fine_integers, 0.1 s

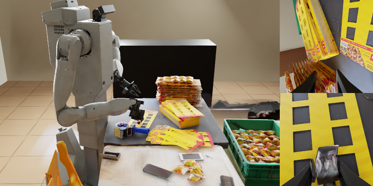R 325 109 35, 4 62 -79, 100 -6 0, 37. L 249 288 158, 84 2 -54, -53 -2 -84, 29. Camera 943 -1667 922, -31 89 -34, 94 33 0
32471,10867,3523,-18983,-17926,-6600,3730,24861,28817,15766,-16337,15830,-8739,2911

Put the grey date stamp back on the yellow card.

32267,11049,2662,-18938,-17962,-6669,3201,24883,28831,15763,-16335,15828,-8745,3044
